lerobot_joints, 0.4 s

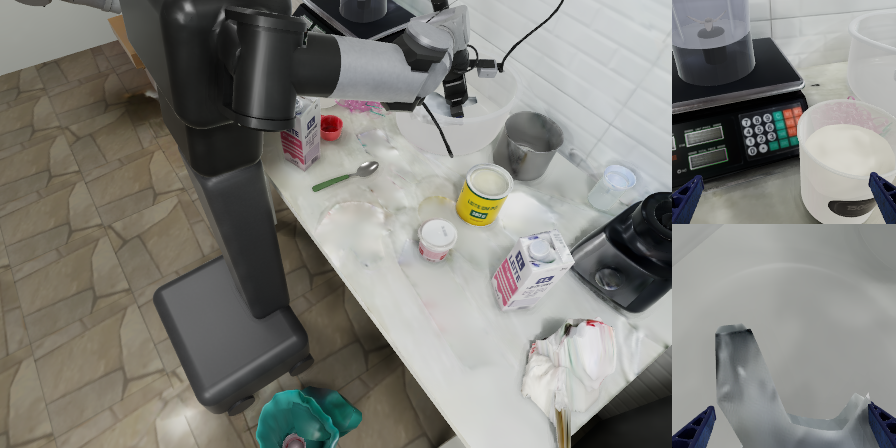R joints -77 -26 66 -51 -51 64 -5, 577 -126 75, 45 -12 -88, -55 -82 -17, 93. L joints 66 45 11 -136 10 -17 62, 243 315 215, 94 -25 -25, -26 -97 1, 103. Camera -211 -710 858, 31 47 -82, 83 -55 0
{"right_j1.pos": -76.9, "right_j2.pos": -25.8, "right_j3.pos": 66.0, "right_j4.pos": -50.8, "right_j5.pos": -51.5, "right_j6.pos": 63.7, "right_j7.pos": -5.2, "right_grip.pos": 90, "left_j1.pos": 65.6, "left_j2.pos": 45.3, "left_j3.pos": 10.7, "left_j4.pos": -136.3, "left_j5.pos": 10.3, "left_j6.pos": -17.5, "left_j7.pos": 62.4, "left_grip.pos": 100}

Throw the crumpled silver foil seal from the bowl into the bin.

{"right_j1.pos": -79.9, "right_j2.pos": -29.4, "right_j3.pos": 64.8, "right_j4.pos": -57.3, "right_j5.pos": -51.9, "right_j6.pos": 70.5, "right_j7.pos": -0.8, "right_grip.pos": 50, "left_j1.pos": 65.6, "left_j2.pos": 45.3, "left_j3.pos": 10.7, "left_j4.pos": -136.3, "left_j5.pos": 10.3, "left_j6.pos": -17.5, "left_j7.pos": 62.4, "left_grip.pos": 100}
